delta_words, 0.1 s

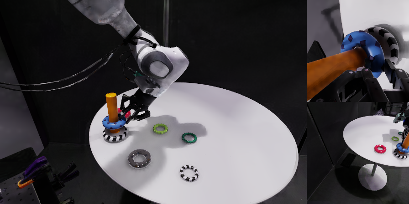R -121 410 605, -64 76 -2, 76 64 -1, 29. Camera 491, 0 48 88, 100 1 0

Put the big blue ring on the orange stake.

R right 3 down 29 away 4 tipaway 1 ccw 1 close 15
